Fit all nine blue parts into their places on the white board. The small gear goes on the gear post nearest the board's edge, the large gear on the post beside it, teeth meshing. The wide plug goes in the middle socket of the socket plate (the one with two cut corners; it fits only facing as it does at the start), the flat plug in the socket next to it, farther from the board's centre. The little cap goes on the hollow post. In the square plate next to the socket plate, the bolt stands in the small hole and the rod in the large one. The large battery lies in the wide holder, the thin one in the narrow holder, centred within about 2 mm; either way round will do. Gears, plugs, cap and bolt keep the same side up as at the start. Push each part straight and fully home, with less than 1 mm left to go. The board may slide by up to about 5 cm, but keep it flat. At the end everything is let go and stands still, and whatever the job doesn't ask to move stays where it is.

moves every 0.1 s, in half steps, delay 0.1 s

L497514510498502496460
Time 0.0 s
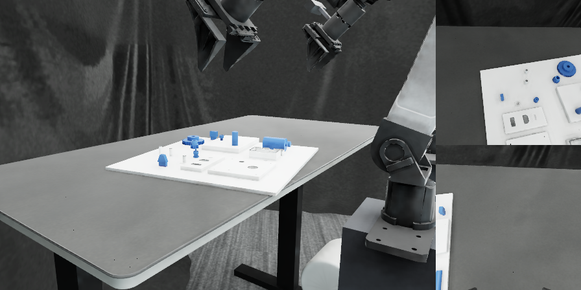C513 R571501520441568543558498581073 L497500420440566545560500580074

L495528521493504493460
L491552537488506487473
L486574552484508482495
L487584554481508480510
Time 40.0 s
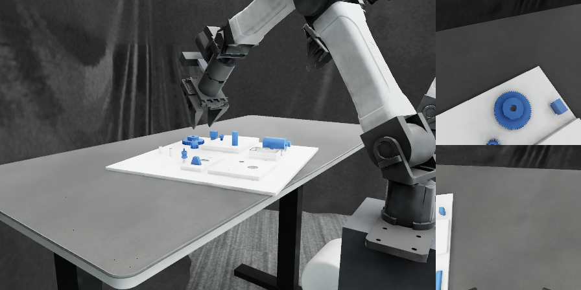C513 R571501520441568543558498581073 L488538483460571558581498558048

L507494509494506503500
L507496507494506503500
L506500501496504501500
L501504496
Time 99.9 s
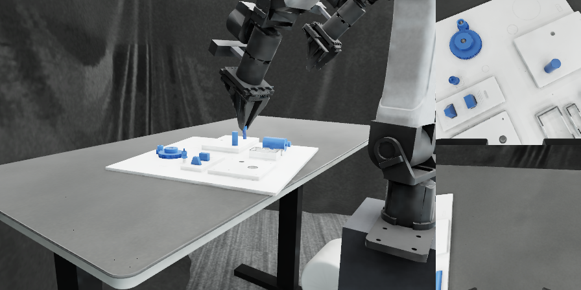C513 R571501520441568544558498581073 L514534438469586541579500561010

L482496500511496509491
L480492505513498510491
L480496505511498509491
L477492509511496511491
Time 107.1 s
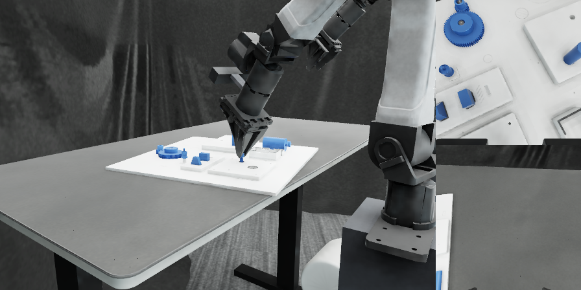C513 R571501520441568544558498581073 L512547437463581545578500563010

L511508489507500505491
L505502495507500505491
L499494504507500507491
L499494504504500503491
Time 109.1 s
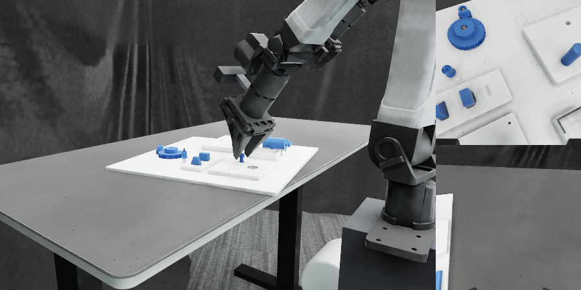C513 R571501520441568544558498581073 L512547436460577549578500563029

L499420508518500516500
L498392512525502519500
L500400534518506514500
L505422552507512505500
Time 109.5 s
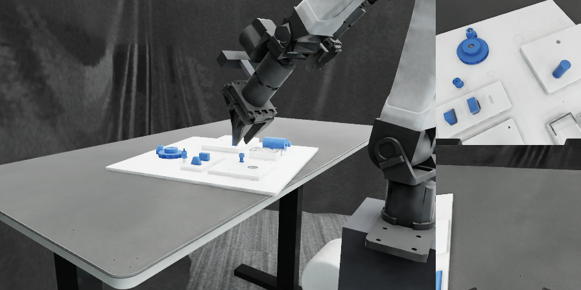C513 R571501520441568544558498581073 L511538437455570556578500563028

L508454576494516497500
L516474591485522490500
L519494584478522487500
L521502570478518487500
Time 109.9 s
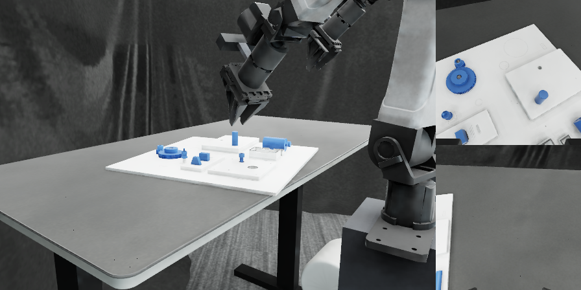C513 R571501520441568544558498581073 L510531450458569559582501557028

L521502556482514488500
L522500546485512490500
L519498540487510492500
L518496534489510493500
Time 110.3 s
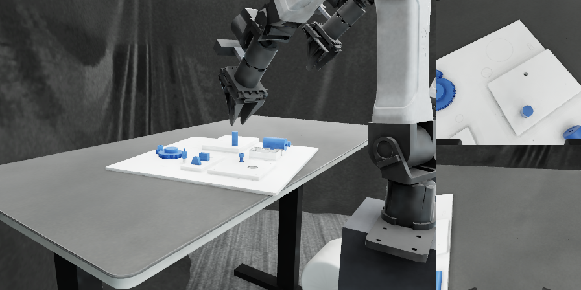C513 R571501520441568544558498581073 L511533459465575556585501552028

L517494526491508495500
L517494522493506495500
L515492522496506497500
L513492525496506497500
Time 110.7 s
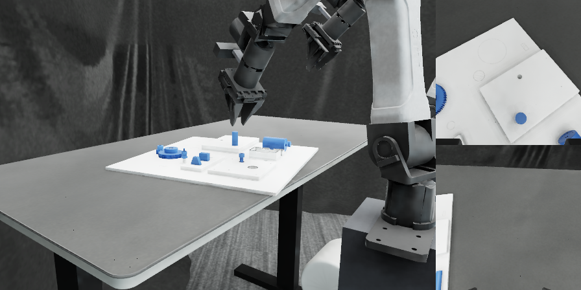C513 R571501520441568544558498581073 L511533463467577555586501550028

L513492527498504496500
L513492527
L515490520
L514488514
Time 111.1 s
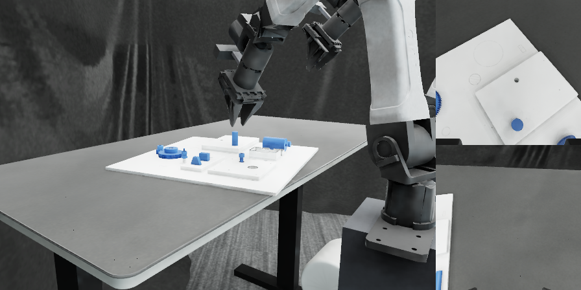C513 R571501520441568544558498581073 L511534465468578554587501549028

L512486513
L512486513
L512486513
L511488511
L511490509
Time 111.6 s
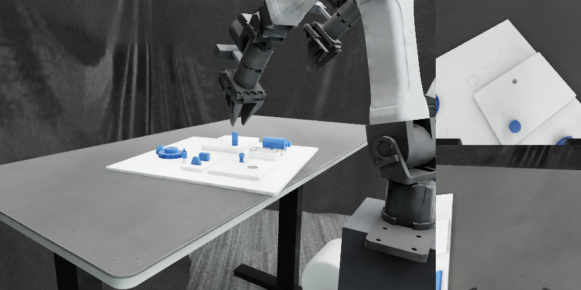C513 R571501520441568544558498581073 L512534467469578554587501549028

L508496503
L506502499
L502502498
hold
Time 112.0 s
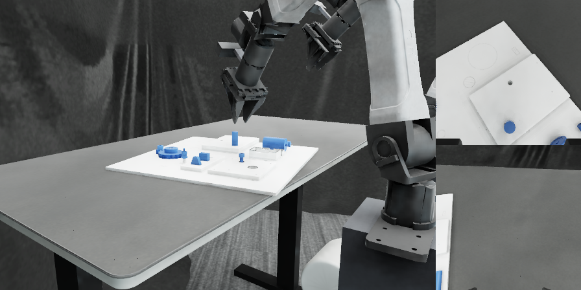C513 R571501520441568544558498581073 L513533467470578554588500548028

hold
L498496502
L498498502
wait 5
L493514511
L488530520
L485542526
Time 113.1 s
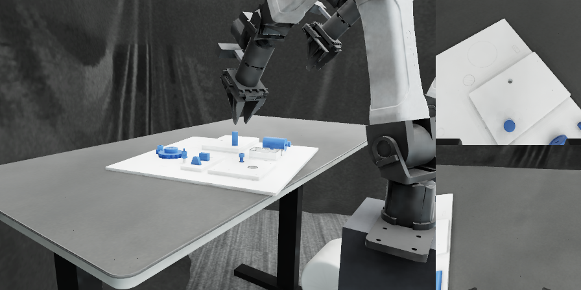C513 R571501520441568544558498581073 L513534467470579553587500548028

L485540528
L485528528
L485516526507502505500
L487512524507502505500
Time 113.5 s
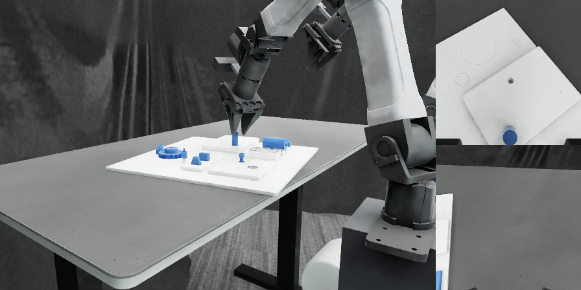C513 R571501520441568544558498581073 L512541469471581552587500548028

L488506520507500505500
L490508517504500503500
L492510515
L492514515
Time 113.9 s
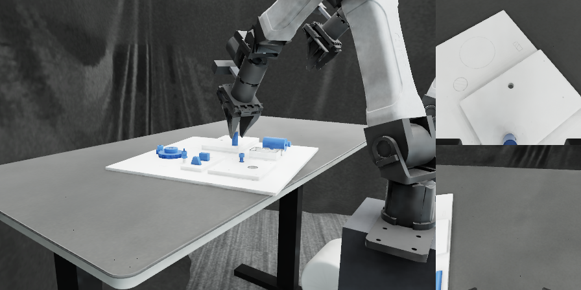C513 R571501520441568544558498581073 L511543471471580552587500548028

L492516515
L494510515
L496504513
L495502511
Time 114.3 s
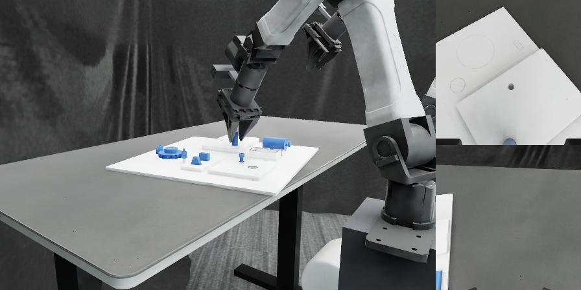C513 R571501520441568544558498581073 L511545472471580552587500548028

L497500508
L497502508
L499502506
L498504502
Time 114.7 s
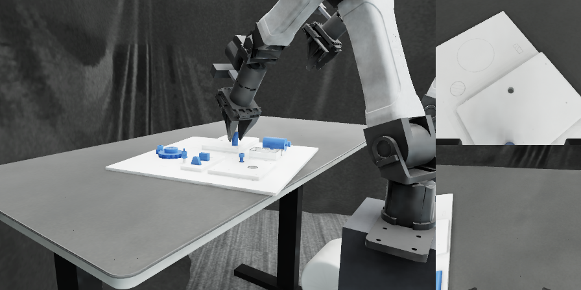C513 R571501520441568544558498581073 L510545473470579554588500548028

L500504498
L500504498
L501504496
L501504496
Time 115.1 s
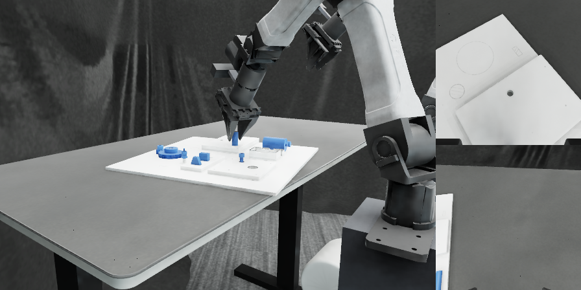C513 R571501520441568544558498581073 L510545474470578554588500548028

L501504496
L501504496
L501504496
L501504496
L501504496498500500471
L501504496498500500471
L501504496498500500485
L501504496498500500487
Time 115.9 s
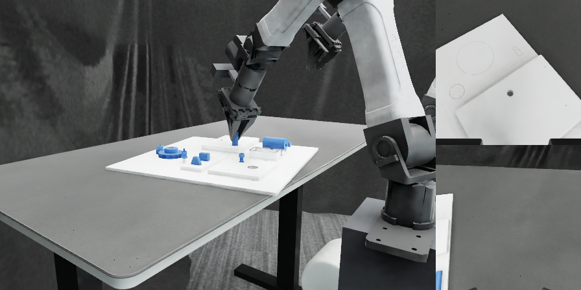C513 R571501520441568544558498581073 L510545474470578554588500548013

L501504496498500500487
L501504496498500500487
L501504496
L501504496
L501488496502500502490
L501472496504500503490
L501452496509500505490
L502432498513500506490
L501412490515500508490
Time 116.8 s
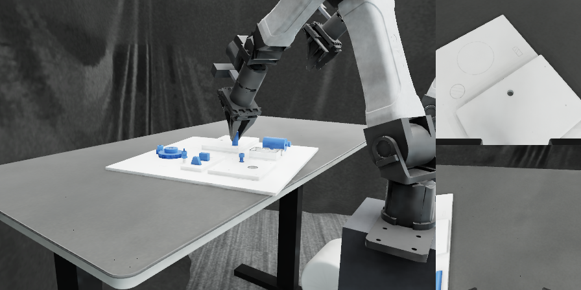C513 R571501520441568544558498581073 L510545473469578555587500548013

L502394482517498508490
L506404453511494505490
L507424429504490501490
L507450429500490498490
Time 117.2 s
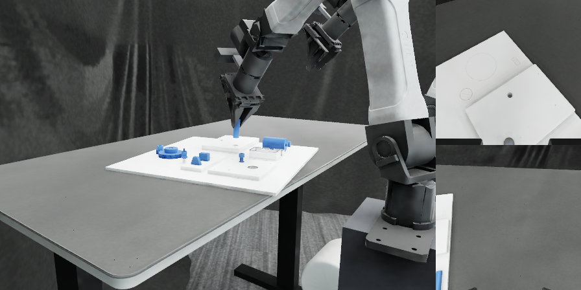C513 R571501520441568544558498581073 L511535471467573559587500549013

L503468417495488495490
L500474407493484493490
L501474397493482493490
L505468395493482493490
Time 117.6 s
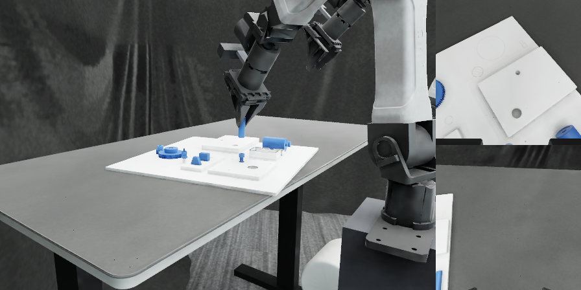C513 R571501520441568544558498581073 L513534459467577555586501552013

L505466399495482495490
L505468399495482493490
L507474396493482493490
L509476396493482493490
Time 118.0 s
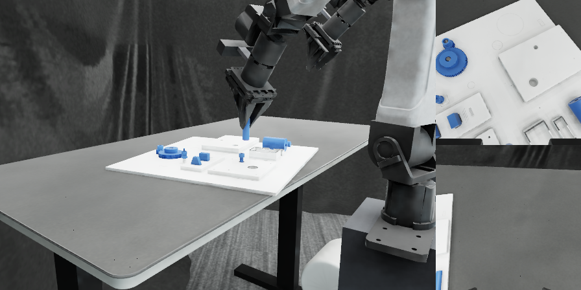C513 R571501520441568544558498581073 L514532445465580549582500558013

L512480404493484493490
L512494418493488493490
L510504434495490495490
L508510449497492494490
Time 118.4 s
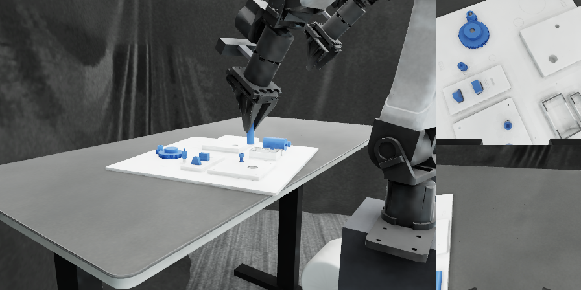C513 R571501520441568544558498581073 L516532433464583543577501563013

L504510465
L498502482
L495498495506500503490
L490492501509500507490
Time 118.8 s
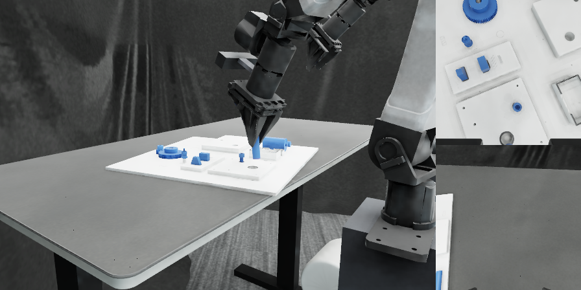C513 R571501520441568544558498581073 L518539425467587537575501566013

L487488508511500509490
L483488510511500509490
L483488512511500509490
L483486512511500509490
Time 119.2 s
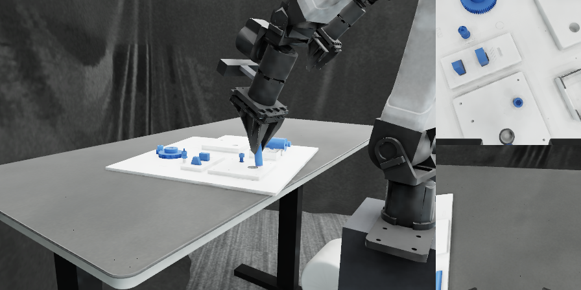C513 R571501520441568544558498581073 L519542424468588536575501566013

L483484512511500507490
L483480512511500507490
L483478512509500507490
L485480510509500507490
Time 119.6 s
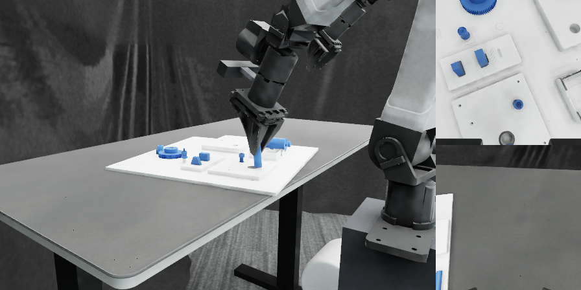C513 R571501520441568544558498581073 L518542425467587537575501566013

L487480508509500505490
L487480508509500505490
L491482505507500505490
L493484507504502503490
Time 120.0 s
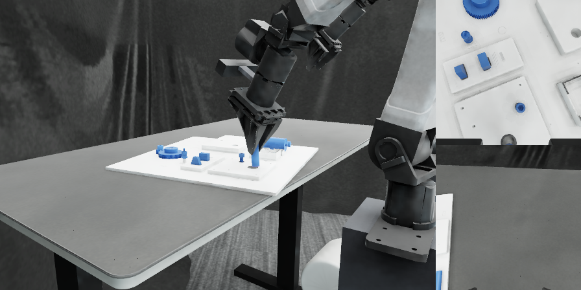C513 R571501520441568544558498581073 L517542425465586538575501567013

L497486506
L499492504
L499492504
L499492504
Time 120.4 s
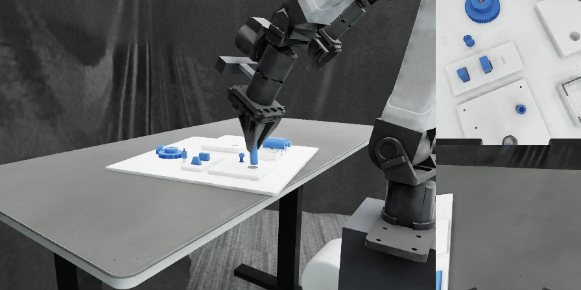C513 R571501520441568544558498581073 L517541425464585539575501566013

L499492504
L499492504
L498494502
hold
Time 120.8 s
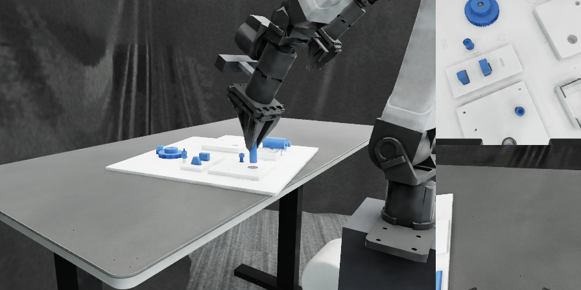C513 R571501520441568544558498581073 L516540426464584540575501566013

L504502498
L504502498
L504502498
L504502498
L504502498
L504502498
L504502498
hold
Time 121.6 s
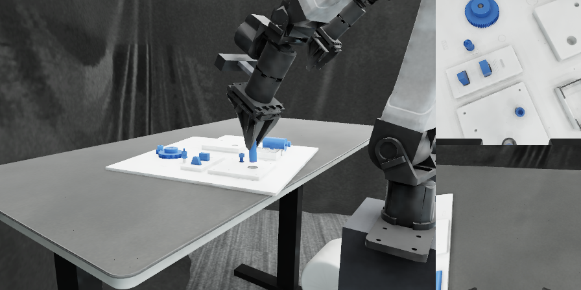C513 R571501520441568544558498581073 L516540426464584540575500566013

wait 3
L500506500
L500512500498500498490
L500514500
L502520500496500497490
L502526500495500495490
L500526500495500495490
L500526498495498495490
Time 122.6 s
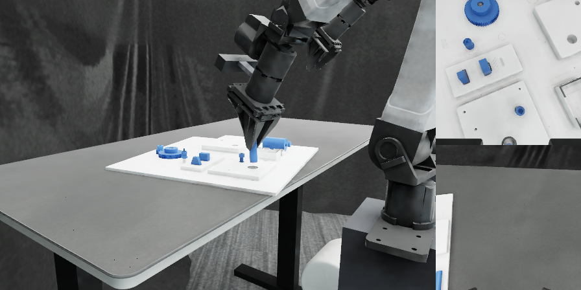C513 R571501520441568544558498581073 L517540426465585540575500566013

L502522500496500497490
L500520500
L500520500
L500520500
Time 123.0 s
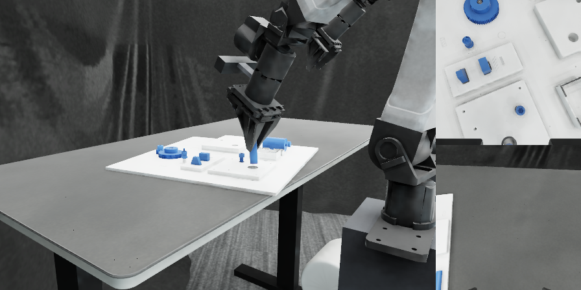C513 R571501520441568544558498581073 L517541426465585539575500566013

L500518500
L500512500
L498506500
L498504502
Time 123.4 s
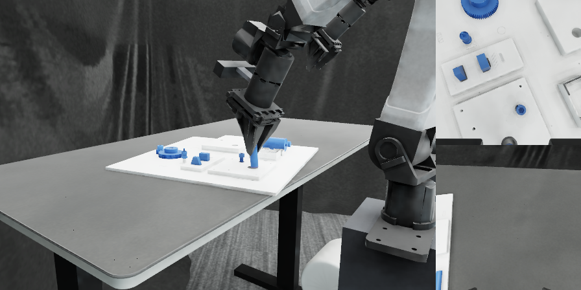C513 R571501520441568544558498581073 L517543425467586538575500566013

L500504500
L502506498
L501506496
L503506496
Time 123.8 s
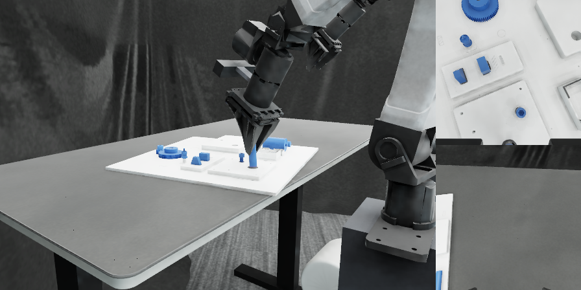C513 R571501520441568544558498581073 L516543426466586538575500566013

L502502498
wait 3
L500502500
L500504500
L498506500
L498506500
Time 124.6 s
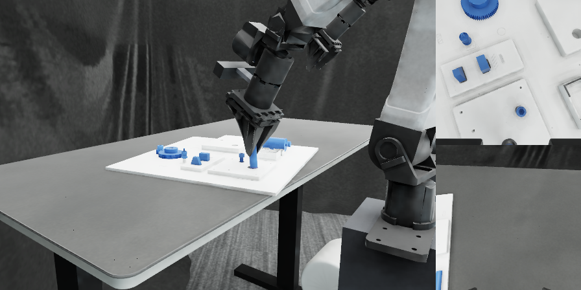C513 R571501520441568544558498581073 L516543426466586538575500566013

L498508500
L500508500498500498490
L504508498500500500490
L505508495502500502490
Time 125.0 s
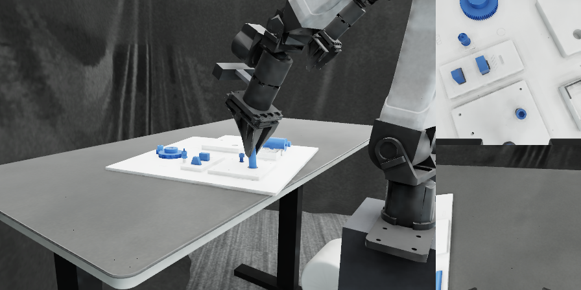C513 R571501520441568544558498581073 L516544426466586538575500566013

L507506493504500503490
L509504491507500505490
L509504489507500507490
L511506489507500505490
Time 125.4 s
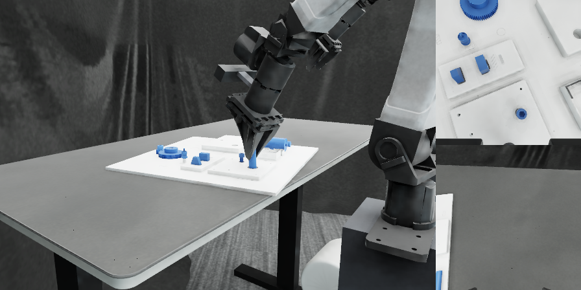C513 R571501520441568544558498581073 L516545426465585540575500566013

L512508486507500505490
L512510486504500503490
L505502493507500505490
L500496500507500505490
